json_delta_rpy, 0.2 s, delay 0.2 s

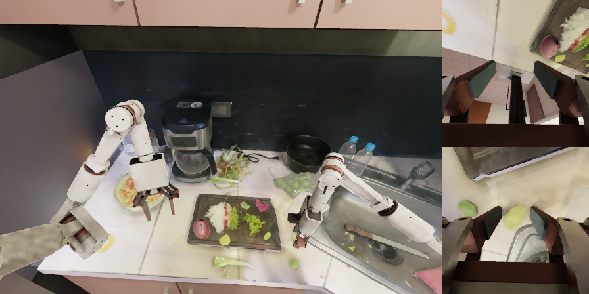R 428 -266 169, 0 1 -100, 95 -32 0, 49. L 421 181 326, -25 -8 -97, 28 -96 0, 63. Base. Camera 112 1 843, 77 0 -64, 1 -100 0

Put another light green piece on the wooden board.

{"right": {"grip": 0.56}, "left": {"grip": 0.81}}
